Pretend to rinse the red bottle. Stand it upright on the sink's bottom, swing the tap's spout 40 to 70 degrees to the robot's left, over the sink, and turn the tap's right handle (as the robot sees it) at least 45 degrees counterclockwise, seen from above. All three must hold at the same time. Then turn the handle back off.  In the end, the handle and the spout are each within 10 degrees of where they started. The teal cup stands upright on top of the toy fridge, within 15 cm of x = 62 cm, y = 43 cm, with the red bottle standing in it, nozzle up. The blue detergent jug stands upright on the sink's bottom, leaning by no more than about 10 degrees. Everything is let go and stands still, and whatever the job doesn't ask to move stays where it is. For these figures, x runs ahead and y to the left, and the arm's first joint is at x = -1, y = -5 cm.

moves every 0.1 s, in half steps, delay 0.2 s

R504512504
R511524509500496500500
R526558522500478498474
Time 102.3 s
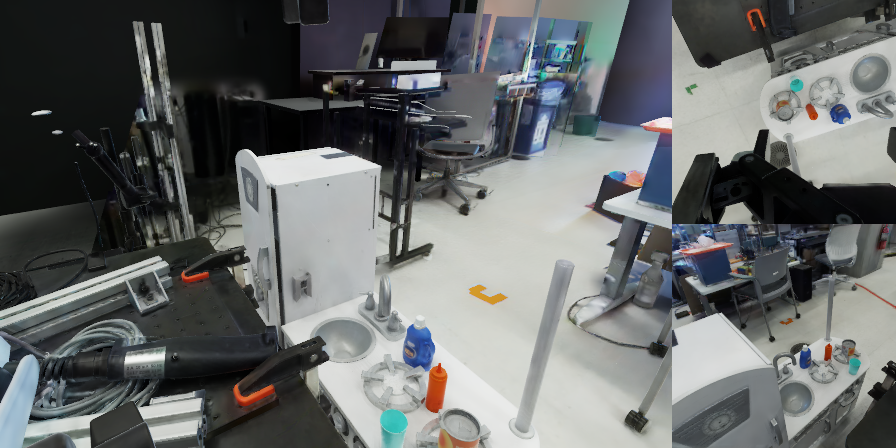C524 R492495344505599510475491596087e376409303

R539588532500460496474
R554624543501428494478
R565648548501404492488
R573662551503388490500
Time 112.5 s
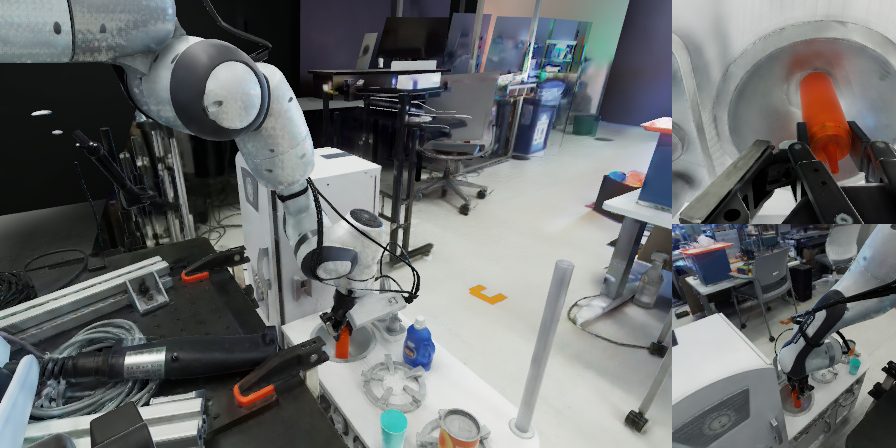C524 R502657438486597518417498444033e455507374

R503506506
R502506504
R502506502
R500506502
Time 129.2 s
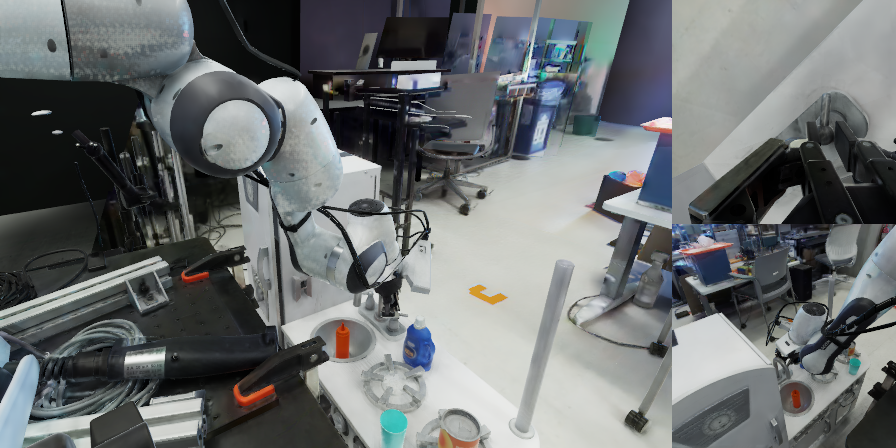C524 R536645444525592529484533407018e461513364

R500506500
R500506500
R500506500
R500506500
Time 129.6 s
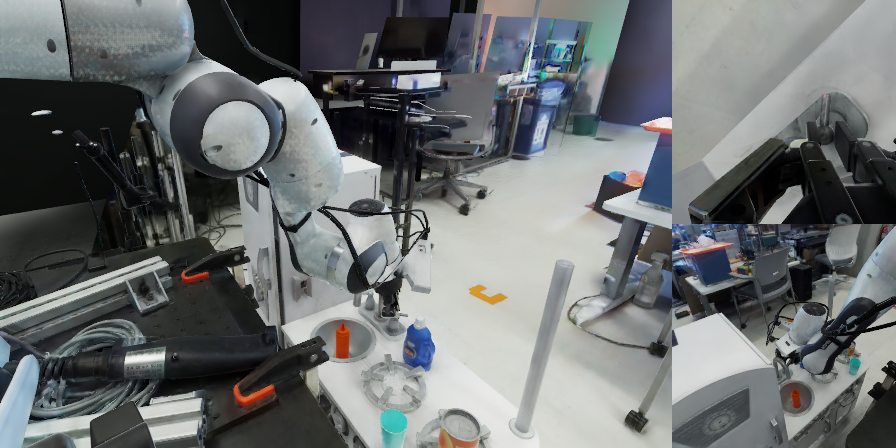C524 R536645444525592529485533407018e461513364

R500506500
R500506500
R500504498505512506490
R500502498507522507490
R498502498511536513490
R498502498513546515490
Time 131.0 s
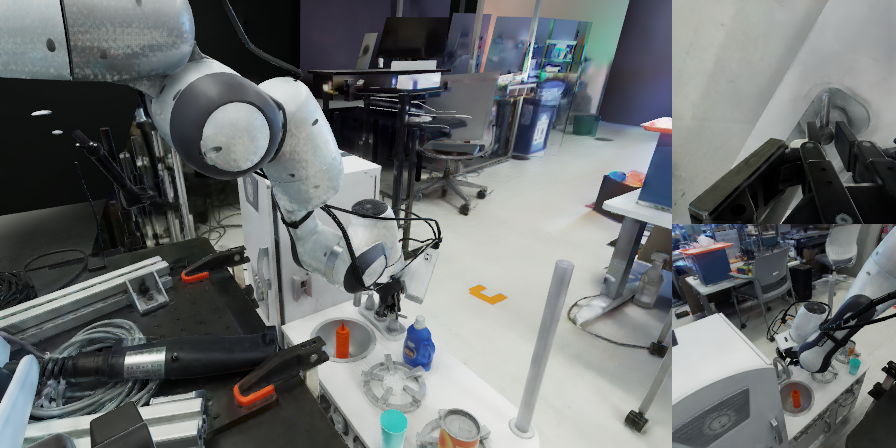C524 R536645444523593530461537416018e462513364

R509498505
R509498505
R509498505
R509500505504508500490
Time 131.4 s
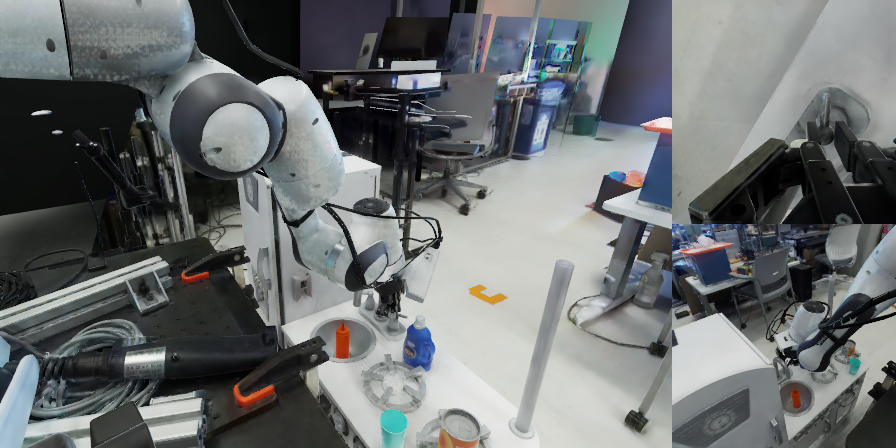C524 R536645444522593529461536415018e462513364

R509500505506516501490
R509500505509528505490
R509500505513540509490
R509500505515546511490
R509500505515548509490
R500500500500500500490
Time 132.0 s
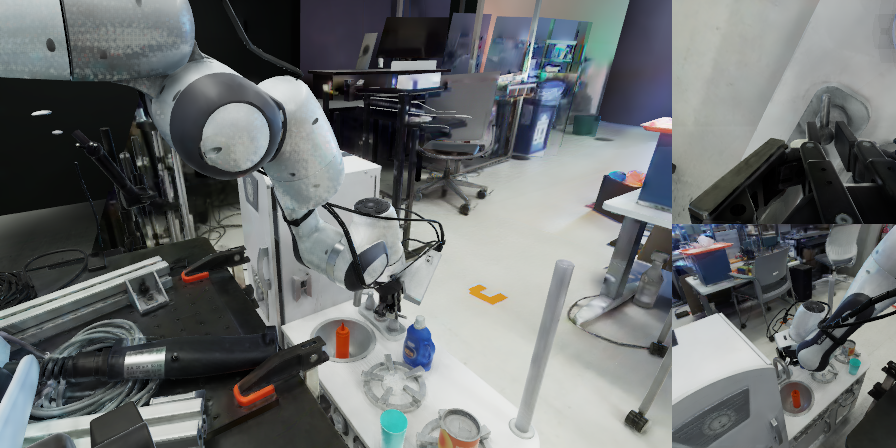C524 R536645444522593529454536419018e462513364

R500500500500500500490
R510500503
R510500503
R508500503e498510498
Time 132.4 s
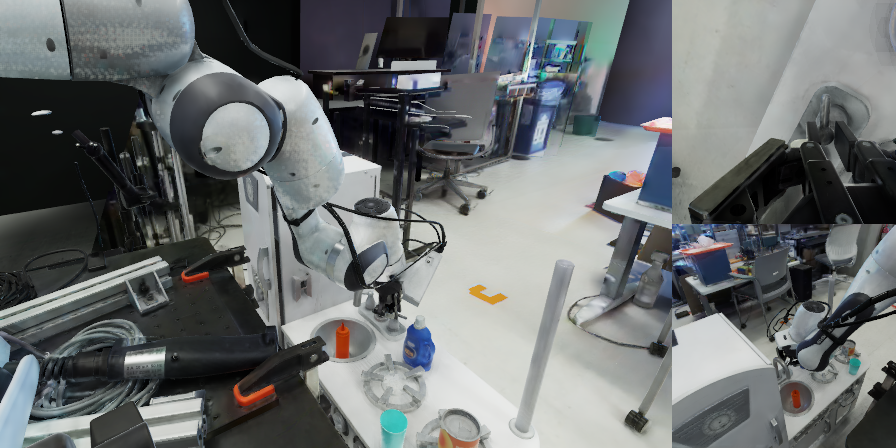C524 R536645444522593529451536421018e462513364

R508500503
R508500503
R508500503
R508500503504510500490
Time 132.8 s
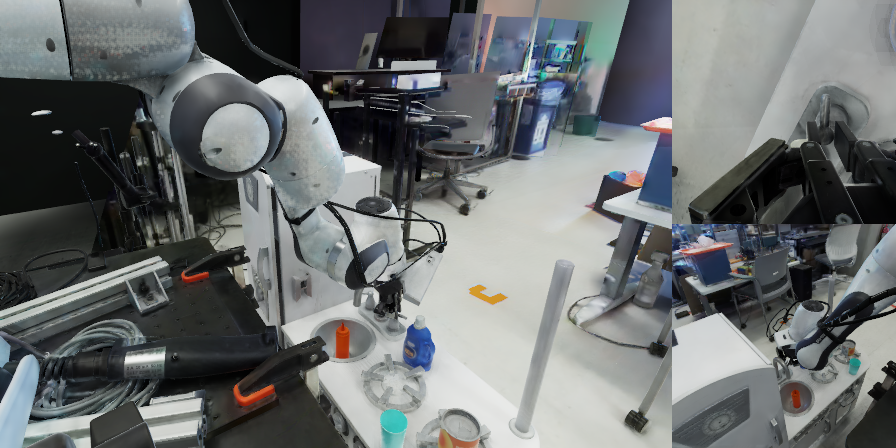C524 R536645444521593529451535420018e462513364

R508500503506518501490
R508500503511530505490
R508500503513540507490
R508500503515546507490
R500500500500500500490
R500500500500500500490
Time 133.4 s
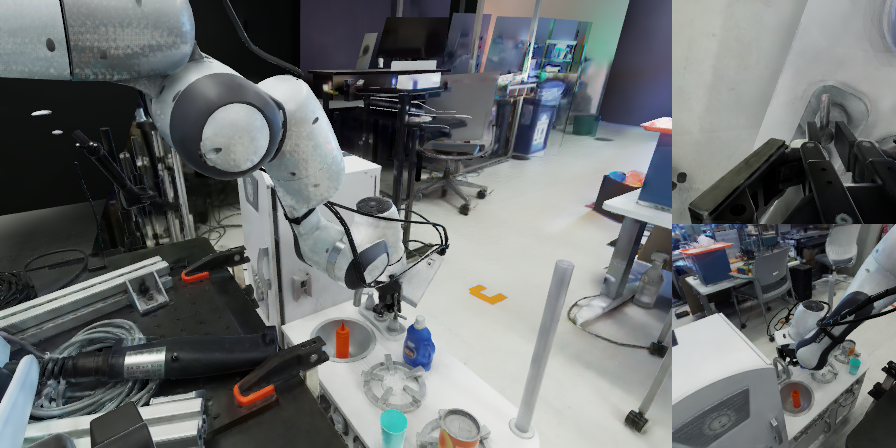C524 R536645444521593529444536425018e462513364

R500498500498494498490
hold
hold
R500498498500498500518
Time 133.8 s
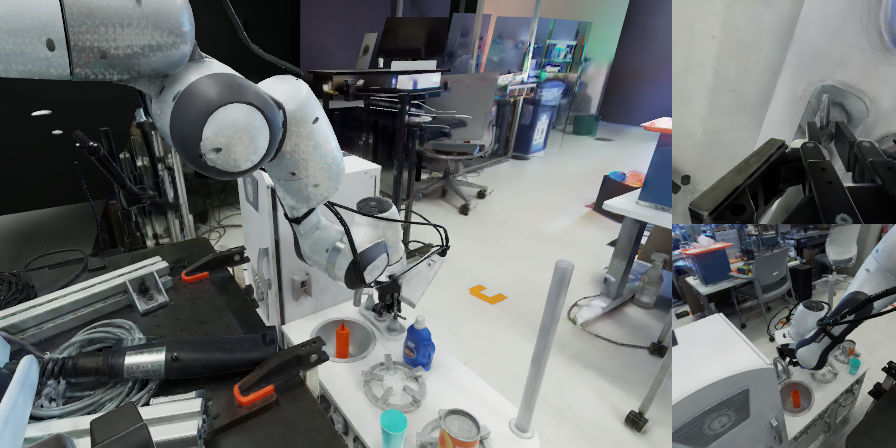C524 R536645444521593529444536425018e462513364

R500498498500498500518
R500498498500500500518
R498498500500500500510
R496498502
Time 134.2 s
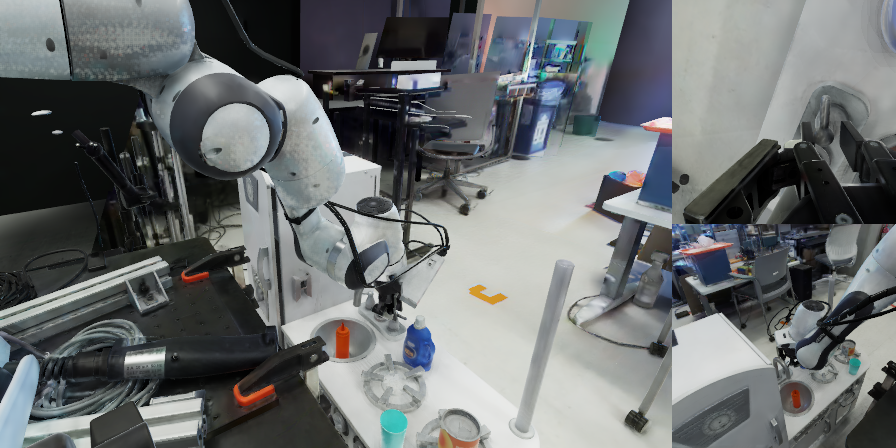C524 R536645444521593529444536425035e462513364

R496498502
R496498502
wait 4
R496484496
R493470491
R493464489
R495462486
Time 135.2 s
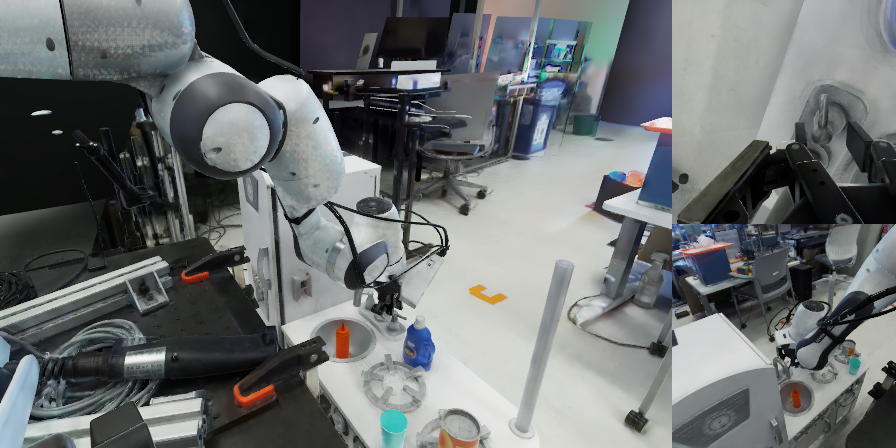C524 R535645444520593529445536425036e462512364

R498470484
R500480482
R502488482
R504492484
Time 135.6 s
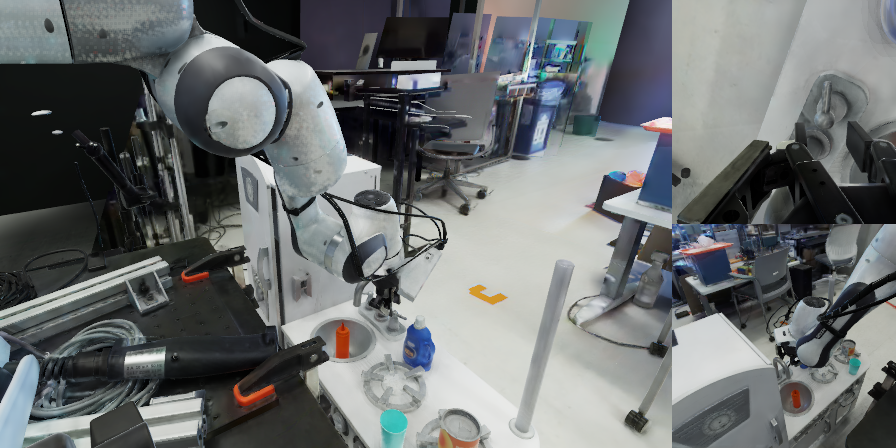C524 R534641444520593530445536424036e463507364

R505494485
R507494489
R507494491
R506494495
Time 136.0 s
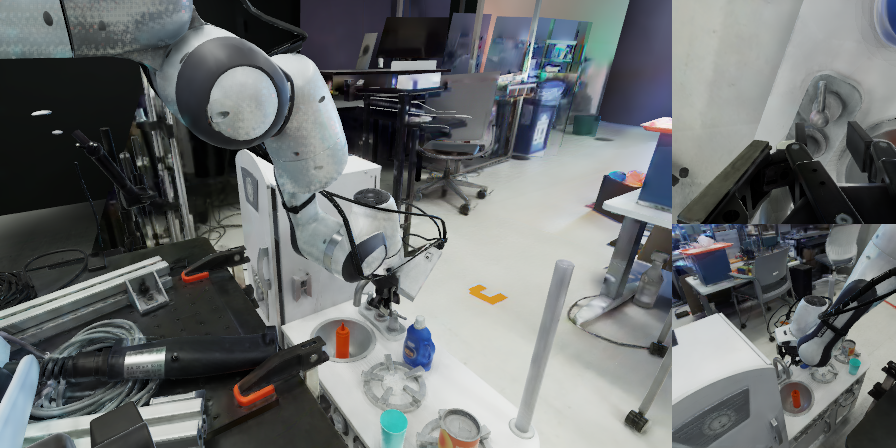C524 R534640443520594529445535424036e464505364

R502496498
hold
hold
hold
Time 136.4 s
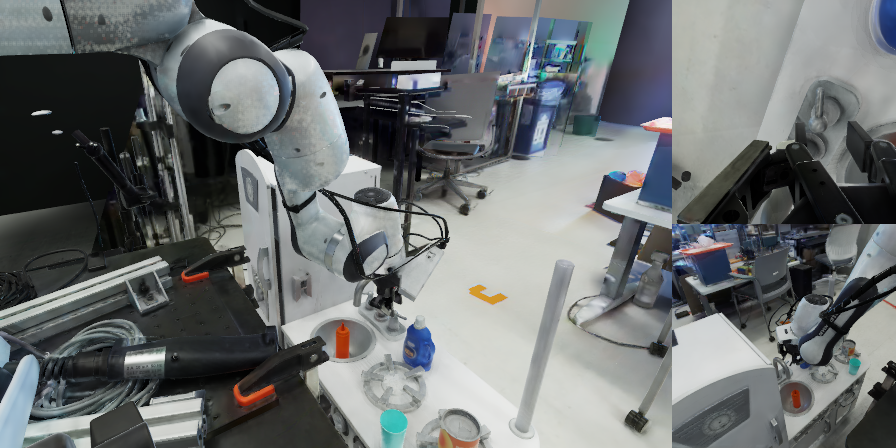C524 R534640442521594529444535425036e464504364

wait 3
R505512508502502498500
R507520511504504496500
R511530515504506496500
R514540521505506493500
R514540521505506493500
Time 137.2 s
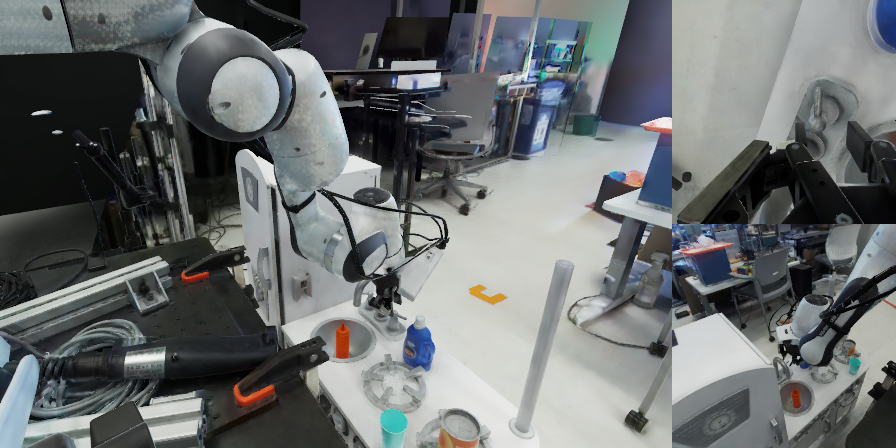C524 R534640442521593529444536425036e464504364

R514538517505504493500
R513530513504504496500
R513520513
R513514511
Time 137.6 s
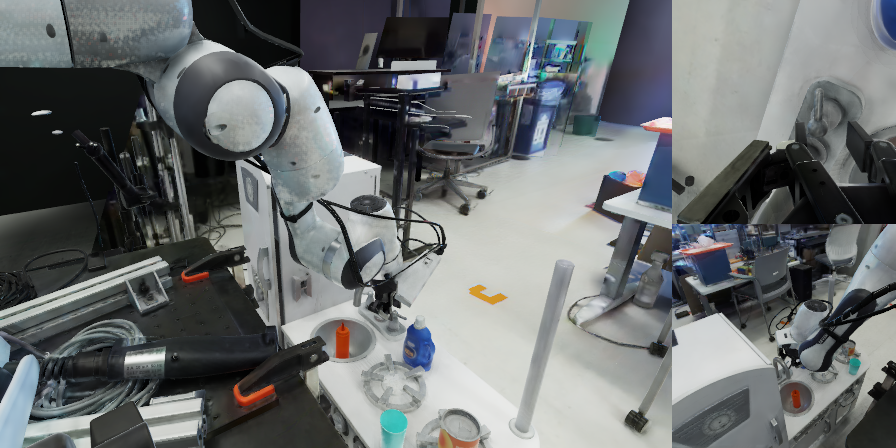C524 R534644443522593529443537427036e462509365

R511510511
R509510509
R509512507
R509510507
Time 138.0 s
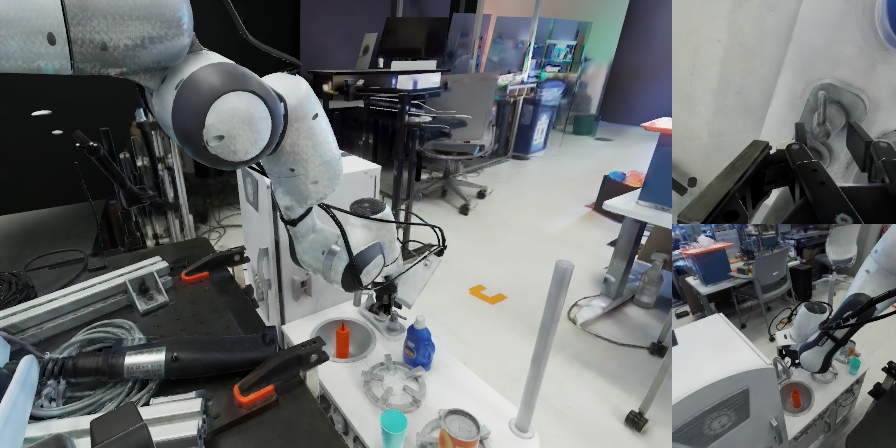C524 R535645444523593530443538427036e461512365

R509504507
R511498507
R509494505
R506494501
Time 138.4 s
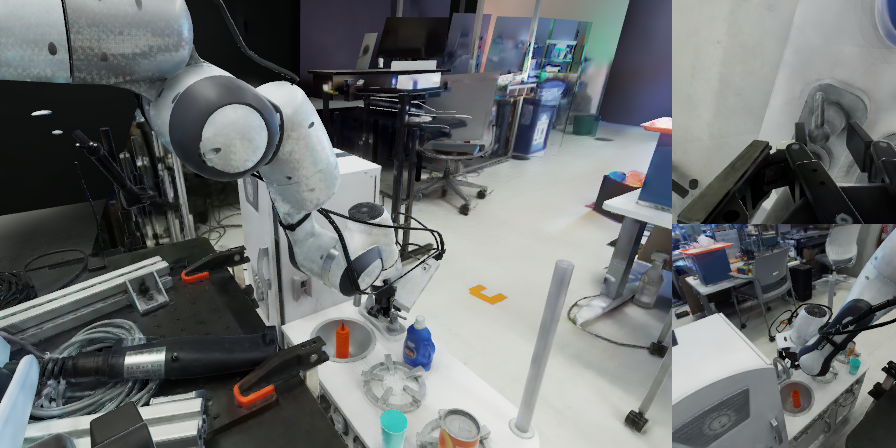C524 R535647444524592530442539428036e460514365

R502496498
hold
R498500496
R498500496
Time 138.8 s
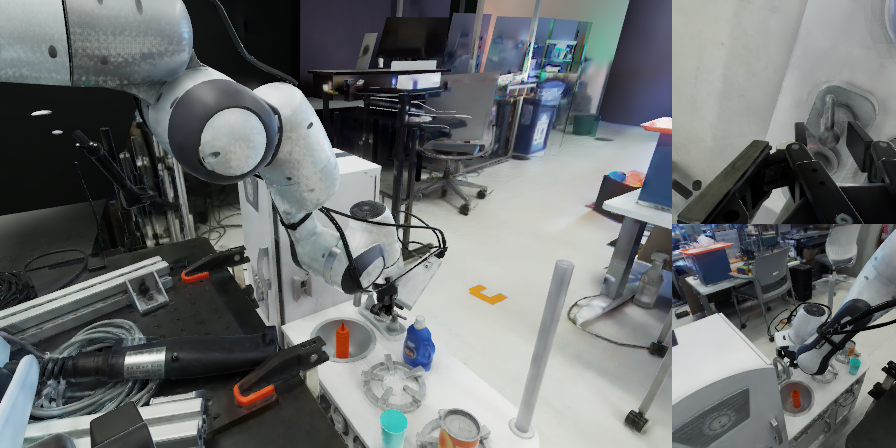C524 R536646445525592530442539428036e460515365

R498500496
R498500496
R498500496
R498500496
hold
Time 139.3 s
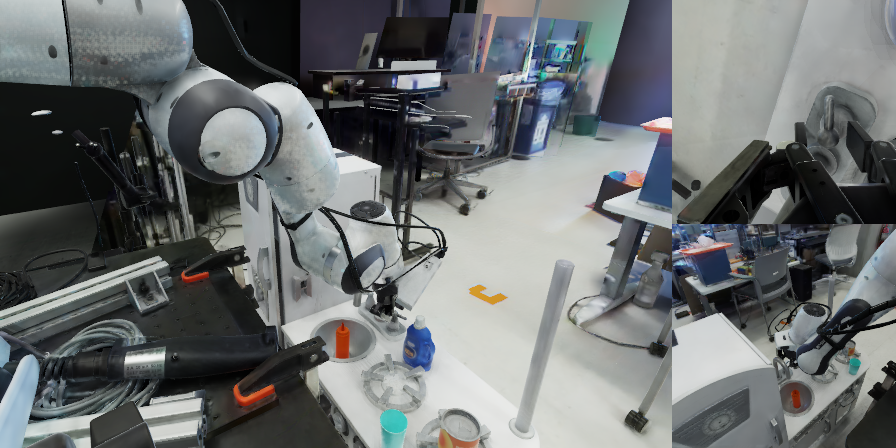C524 R536646445525592530442539428036e460515365

hold
hold
hold
R498496502
